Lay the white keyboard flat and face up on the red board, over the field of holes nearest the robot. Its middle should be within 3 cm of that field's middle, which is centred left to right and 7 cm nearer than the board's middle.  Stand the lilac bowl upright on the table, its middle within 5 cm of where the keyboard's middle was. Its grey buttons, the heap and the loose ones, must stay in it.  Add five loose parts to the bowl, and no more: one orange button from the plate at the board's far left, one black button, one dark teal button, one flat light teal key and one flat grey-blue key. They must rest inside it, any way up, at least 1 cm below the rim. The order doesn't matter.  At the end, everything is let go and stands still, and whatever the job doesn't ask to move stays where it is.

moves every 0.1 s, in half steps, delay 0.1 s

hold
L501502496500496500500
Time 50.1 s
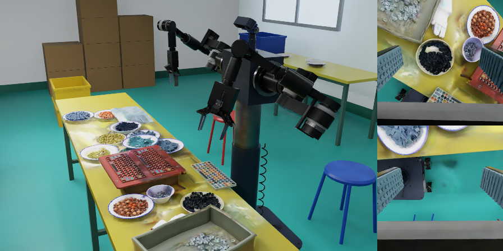C520 R481644809503600497467504594086 L522640590469594489416478549085

L501504496502494501500
L501506498503492499500
L498506499503490499500
L498508499504488501500
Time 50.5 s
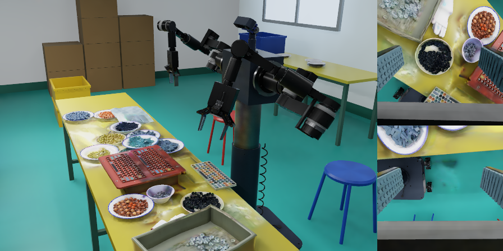C520 R481644809503600497467504594086 L522641591469595489413477543085

L500510500504486501500
L500512500504484499500
L498514499506482500500
L498514499506480500500
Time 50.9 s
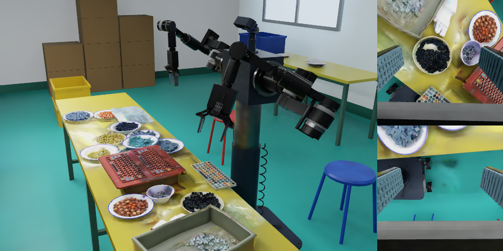C520 R481644809503600497467504594086 L521644592470595489409475532085

L499516502506478500500
L499518502506476500500
L497518501506474500500
L497520503506474500500
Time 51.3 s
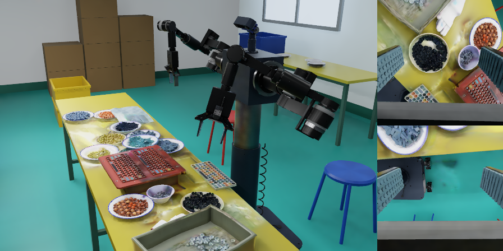C520 R481644809503600497467504594086 L521647592472595488404474513085

L499520504506472500500
L499522504508470501500
L499524504508468501500
L501524504506468500500
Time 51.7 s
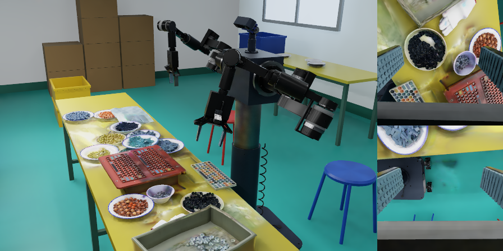C520 R481644809503600497467504594086 L520652594475596487405473485085

L501524504508468501500
L501526504508464501500
L500528506508464501500
L499528508508464501500
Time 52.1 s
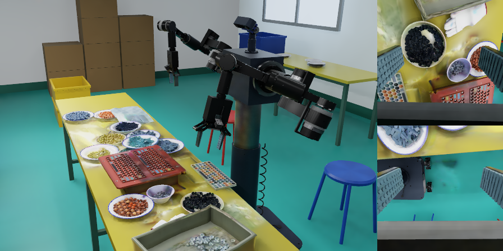C520 R481644809503600497467504594086 L520657596477597487411474462085

L502528507508462501500
L501530509508462501500
L501530509508460501500
L501530509508460503500
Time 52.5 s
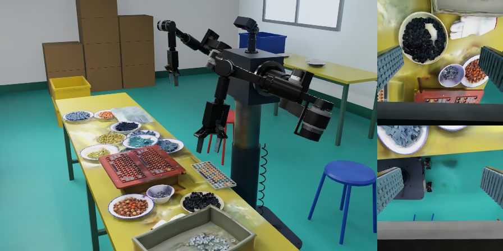C520 R481644809503600497467504594086 L520664598480597487428477435085

L503532510508460503500
L504532512508458501500
L504532512508458501500
L504532512508460503500
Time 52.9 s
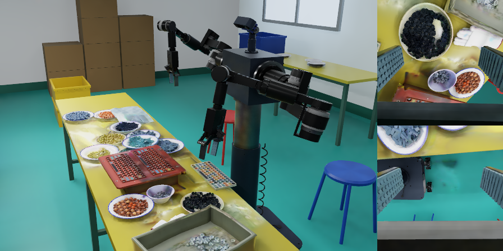C520 R481644809503600497467504594086 L521671601483598487457481412085

L504532512508458503500
L505534515506456500500
L505534515506458500500
L507532515508458503500
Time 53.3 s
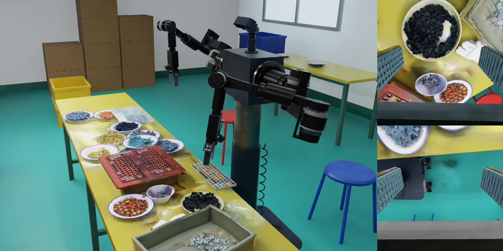C520 R481644809503600497467504594086 L521677605486598488485485402085

L507532515508456503500
L507534515506458500500
L508534518506458500500
L508532518506456502500
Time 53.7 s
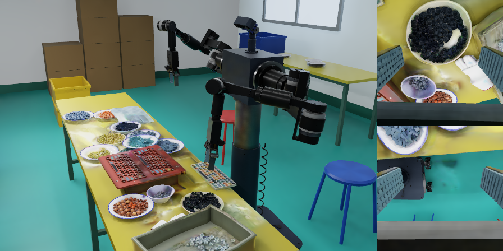C520 R481644809503600497467504594086 L523684609488599489519491402085

L508530518506458502500
L510530519506458502500
L510532519506458502500
L512532519506458500500
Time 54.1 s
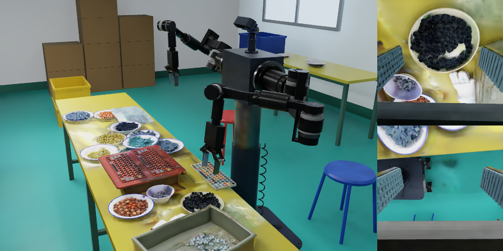C520 R481644809503600497467504594086 L525691613490599490551496414085

L512530519506458500500
L512528519506460502500
L512528519506460502500
L512528519504460499500
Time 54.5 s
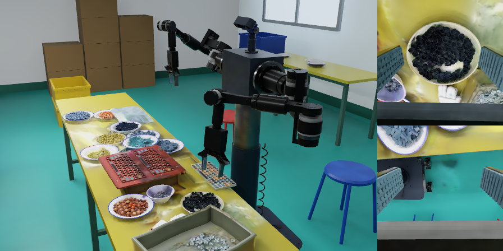C520 R481644809503600497467504594086 L527697618492599492576501435085

L512526519504462499500
L512526519504464499500
L513526517504464499500
L514524520504464499500
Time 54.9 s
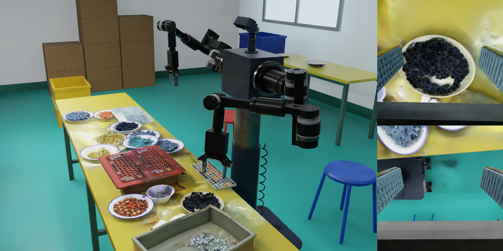C520 R481644809503600497467504594086 L530703623495600493592502460085

L512522519504464499500
L512522519504466499500
L513522517503468499500
L513520517503470499500
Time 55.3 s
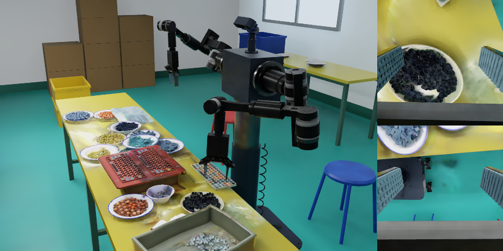C520 R481644809503600497467504594086 L533708628497600496599503490085

L513518517503470499500
L514518515503470499500
L512516515503474499500
L510514514503476499500
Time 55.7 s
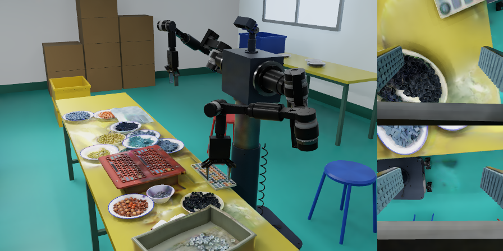C520 R481644809503600497467504594086 L536711631498600497600502509085

L510514514502476501500
L510514512502478501500
L509512510503480499500
L507510509501480498500
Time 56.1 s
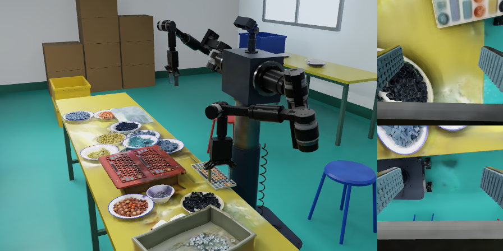C520 R481644809503600497467504594086 L538714635499600499596502526085

L507510509501482498500
L508510507501486498500
L507508505501488498500
L505506504500490500500
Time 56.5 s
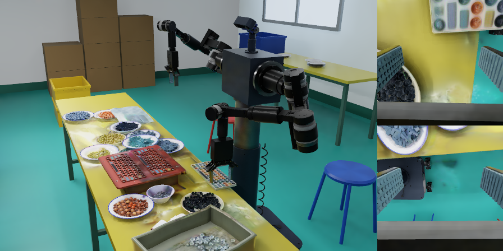C520 R481644809503600497467504594086 L539716637500600500593500537085

L504504501500492500500
L502504501
L501502498500496500500
hold
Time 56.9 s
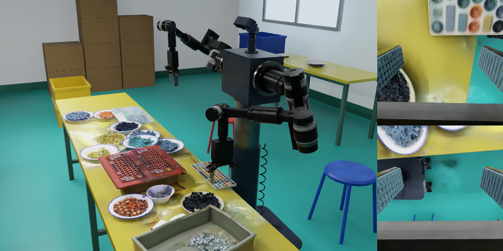C520 R481644809503600497467504594086 L540716638500600500591500541085

L499502496
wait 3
R496502499502498501500
R489508494504494501500
R478518486508486501500
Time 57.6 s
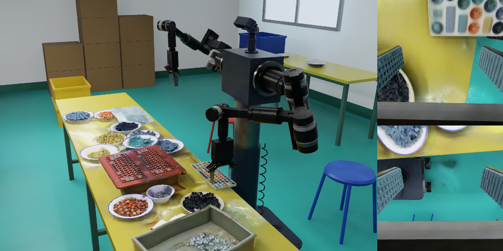C520 R479645808502600499463501593086 L540716638500600500591500541085

R468530476513480500500
R464540464515472501500
R462552452515466501500
R460564441515460501500
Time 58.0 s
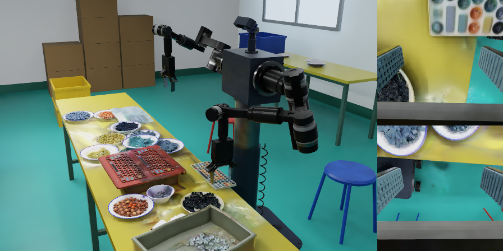C520 R472653801501600509447493584086 L540716638500600500591500541085

R465576426515454499500
R477588411516448497500
R490600397512444496500
R508610384508442494500
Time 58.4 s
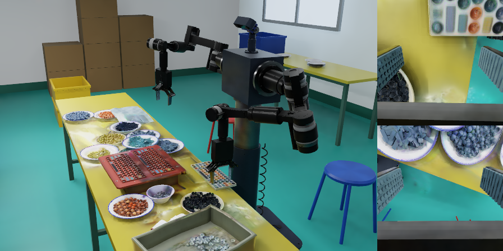C520 R465671783496598518419486557086 L540716638500600500591500541085

R531616373505438493500
R555618365501438492500
R577614362499440491500
R596606362495440490500
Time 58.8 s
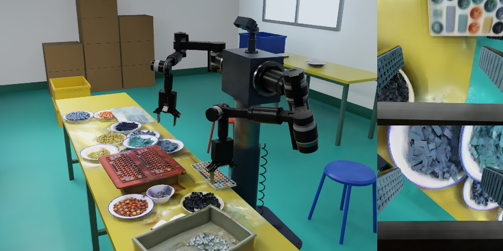C520 R478699750493598516401492508086 L540716638500600500591500541085

R611594368491444488500
R621578375489450490500
R623562389487454489500
R615548405489462490500
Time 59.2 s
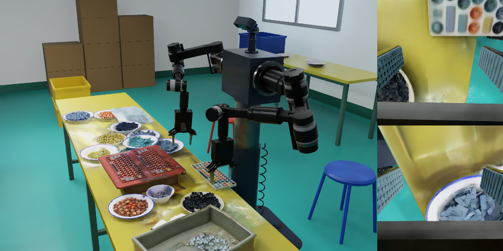C520 R499713727496600507403498475086 L540716638500600500591500541085

R597532424490470492500
R575520446491478495500
R545510469495488496500
R517504489
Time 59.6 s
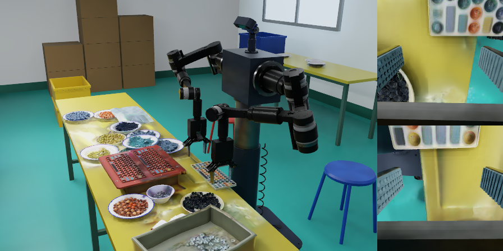C520 R515718715500600501409500459086 L540716638500600500591500541085

hold
hold
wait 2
R502510501500500500474 L501512498500500500460
R504518501500500500474 L499522496500498500460
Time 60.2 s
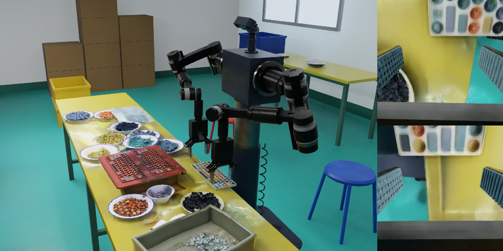C520 R516719715500600500409500459079 L540717638500600500591500541076

R504520501500500500482 L499526496500498500460
R503524499 L498528499500500500460
R503528499500500500506 L499528504500500500479
R503518499 L499516504500500500493
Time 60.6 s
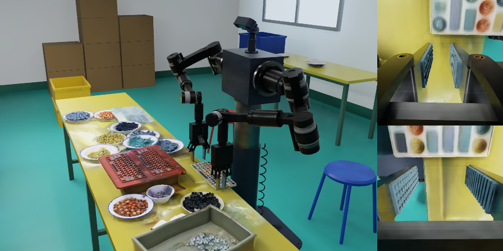C520 R516725715500600500409500459058 L539723637500600500591500542011

R503510497 L499510504
R501510496 L498512506
R502506494 L497506508
R505502493 L497500508
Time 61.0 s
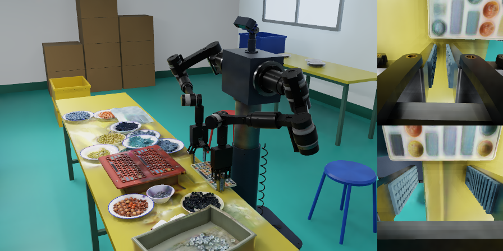C520 R516726714500600500409500459058 L539725638500600500591500542012

R505500491 L497500509
R505500493 L497500509
R505500493 L497500508
R505498491 L495498507
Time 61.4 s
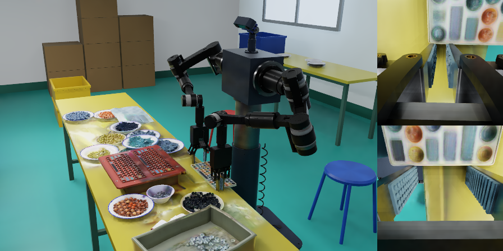C520 R517726713500600501409500459058 L539725640500600499591500542012

R492498497 L484498509
R478500501 L475500510
R480500501 L478500509
R500500500 L500500500500500500500
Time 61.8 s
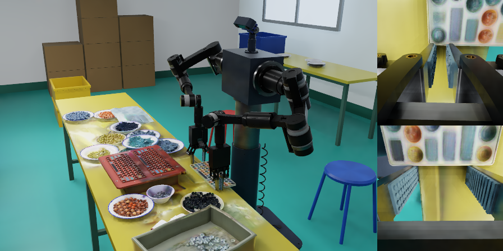C520 R514727713500600501409500458058 L537725640501600499590499543012

R500500500 L500500500500500500500
R496500499 L500500506
L506500502
hold
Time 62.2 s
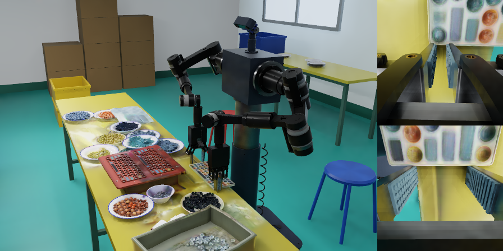C520 R514727713500600501409500459058 L536725640500600499591500542012

hold
hold
R497500509 L503500492500500500540
R492498516 L507500486500500500540
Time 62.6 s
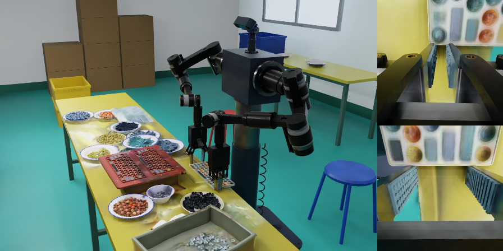C520 R514726714500600500409500459058 L537725639500600499590500543023

R493498513 L507500487500500500537
R493496513 L505496487500500500517
R493494514 L505492487500500500506
R495484509 L503484491
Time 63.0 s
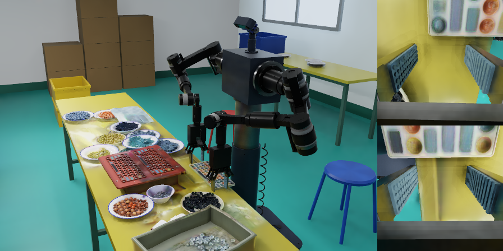C520 R513726716500600500409500459058 L539725637500600500590500543058

R497476503 L502476494
R499472504 L501472496
R499472504 L501472496
R497472503 L501472498
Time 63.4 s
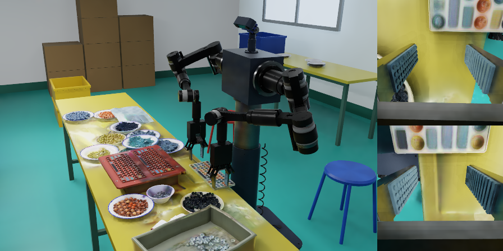C520 R513719716500600500409500459058 L539718637500600500590500543058

R497484503 L501484498
R497496501 L501496498
hold
hold
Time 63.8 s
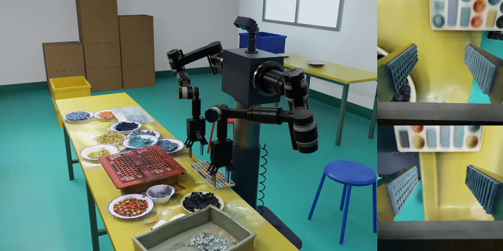C520 R513718716500600500409500459058 L539717637500600500590500543058

hold
R504512499 L499508504500500500460
R508524496 L497516508502500501460
R508526494500498500500 L497518508502502501467
R504526495 L500522506500502500488
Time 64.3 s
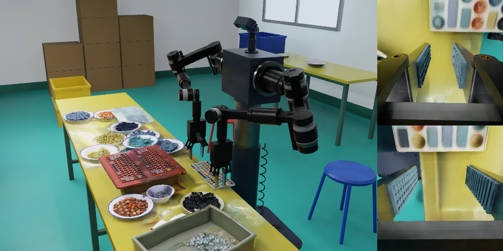C520 R514722716500600500409500459058 L539719637500600500591500542009

R504526495 L498526506500500500505
R503518497 L499518504
R501512496 L499512502
R501510496 L499512504
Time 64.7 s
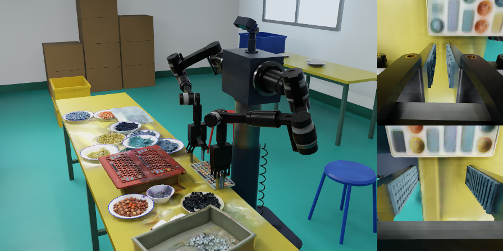C520 R514726715500600500409500458058 L538723638500600500591500542013

R502506494 L497506508
R505502493 L497500508
R505500493 L495500507
R503500492 L495500507
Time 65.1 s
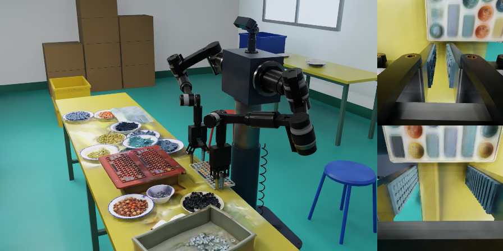C520 R515726714500600500409500458058 L538724640500600501591500542013

R503498491 L497500509
R503498491 L496498511
R491498497 L486498510
R477500505 L476500508
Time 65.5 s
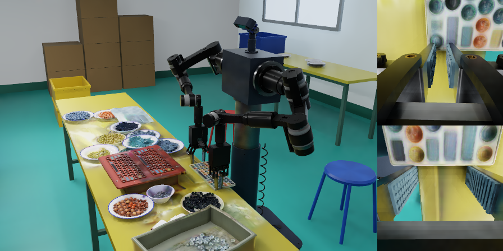C520 R515726713500600500409500458058 L537724642501600501591499542013

R484500503 L483500505
R483500505 L483500505
R477500505 L475500506
R482500504 L481500506
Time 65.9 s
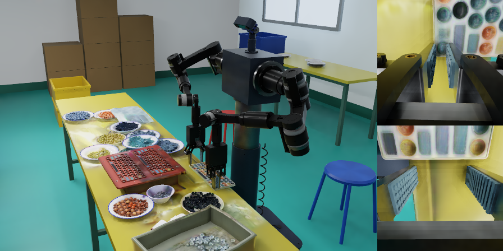C520 R510726714500600500409500458058 L532724643501600501591499542013

R482500504 L483500507
R476500506 L476500506
R483500505 L483498505
R483500505 L483498505
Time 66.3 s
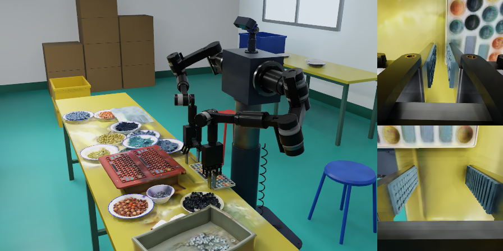C520 R507726715500600500409500458058 L529724644501600501591499542013

R476500506 L476500506
R481500506 L483500505
R490500509 L498500495
R493500514 L505502485
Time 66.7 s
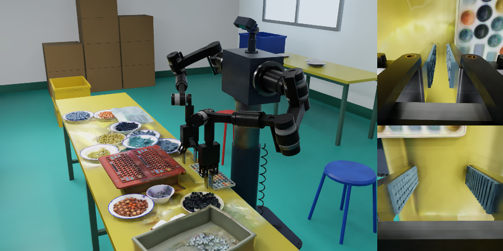C520 R503726716500600500409500458058 L526724645501600501591499542013

R493498514 L505498485
R493496513 L506496489
R495484507 L505486493
R497474503 L501474496
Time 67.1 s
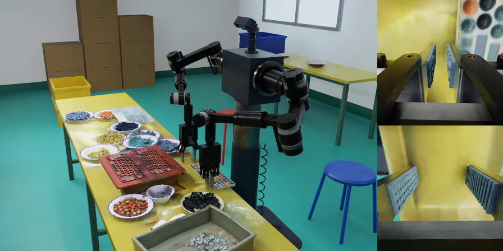C520 R502725718500600500409500458058 L526723642500600501591500542013

R497482501 L499482497
R499492502 L502494501500500500540
R500492500 L508498503500500500540
R498494499 L511498504500500500535
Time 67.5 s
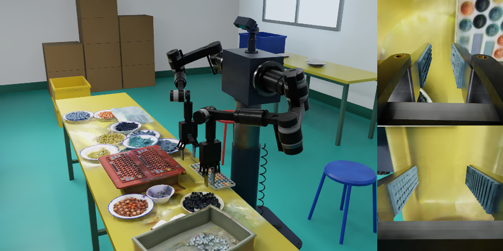C520 R502722718500600500409500458058 L527720642500600501591500542044

R498496499 L513500505500500500516
L513500507500500500506
R500498500 L513500507
L511498504
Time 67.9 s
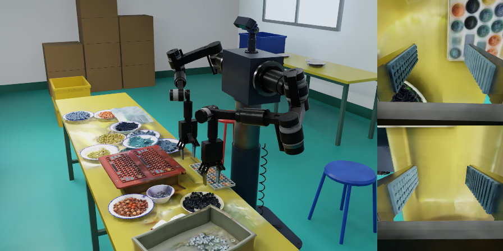C520 R502721718500600500409500458058 L529720644500600501591500542059

R500498500 L511498504
L509500503
R498498499 L508500503
L508500503
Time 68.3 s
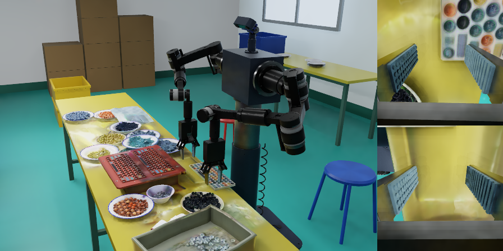C520 R502721718500600500409500458058 L531719645500600501591500542059

R500498500 L508500503
L506500502
R500498500 L506500502
L506500502
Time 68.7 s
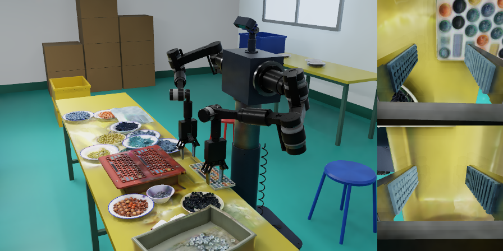C520 R502721718500600500409500458058 L533719645500600501591500542059

R498498499 L504500501
L504500501
L504500501
L504500501
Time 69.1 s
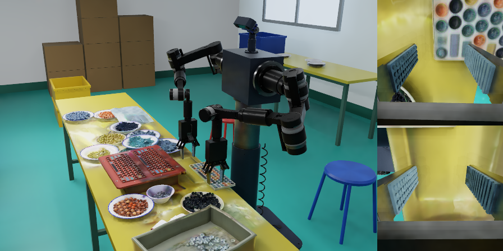C520 R502721718500600500409500458058 L534719646500600501591500542059

L506500502
L506500502
R500498500 L504500501
L504500501
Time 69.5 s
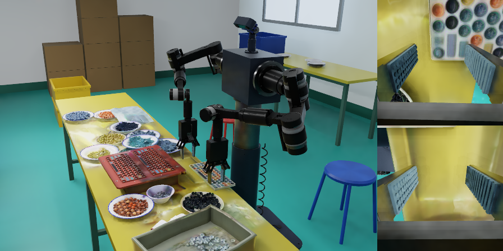C520 R502720718500600500409500458058 L535719646500600501591500542059

L504500501
L504500501
hold
hold
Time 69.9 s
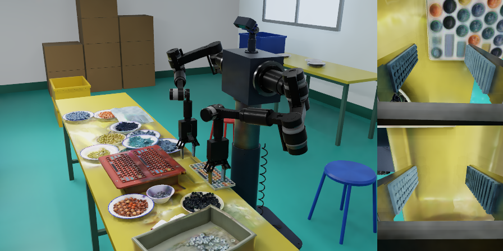C520 R502720718500600500409500458058 L535719646500600501591500542059

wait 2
L507494481
L517482451
L520480445
L510490472
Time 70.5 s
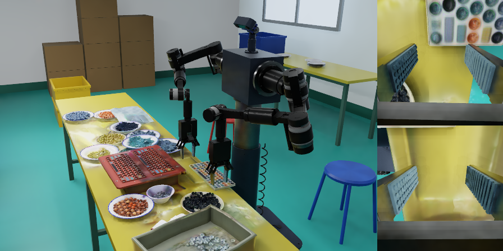C520 R502720718500600500409500458058 L539717639500600501591500542059

L502498494
hold
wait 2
R525496490
R571492474
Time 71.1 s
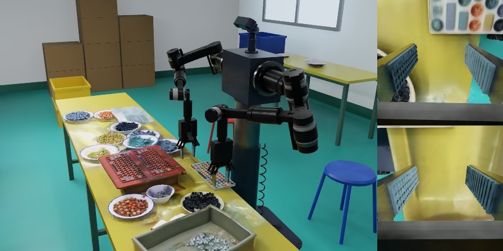C520 R505720717500600500409500459058 L539717637500600500591500542059

R580490471
R541494485
R510498497
hold
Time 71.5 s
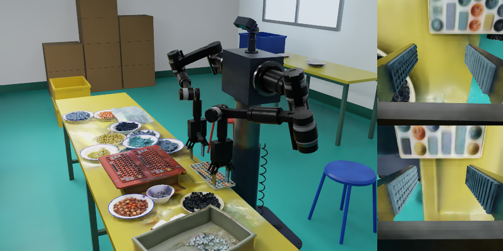C520 R514718714500600500409500458058 L539717637500600500591500542059

hold
hold
R499512502 L499512502500498500460
R500522506 L497524501500498500460
R502520507 L497524501500500500467
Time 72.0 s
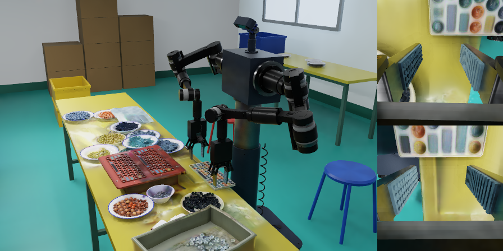C520 R514721715500600500409500458058 L539719638500600501590500543027

R501522503 L499524502500500500487
R503526497 L499528504
R503518497 L499518504
R503512497 L499510504
